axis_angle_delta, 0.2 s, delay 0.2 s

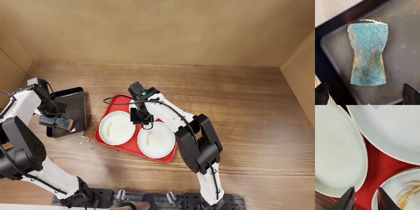R 318 69 76, -4 32 -95, 13 -94 -32, 24. L 318 444 90, 4 19 -98, 99 -16 1, 73. Camera 20 -43 797, 49 3 -87, 4 -100 -1

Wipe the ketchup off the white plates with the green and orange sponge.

right position: 0.6 0.5 0.2; rotation: 0.96 -0.27 -0.07 0.9; gripper: 2.3
left position: 0.4 1.0 0.3; rotation: 0.51 -0.15 0.84 1.7; gripper: 7.2
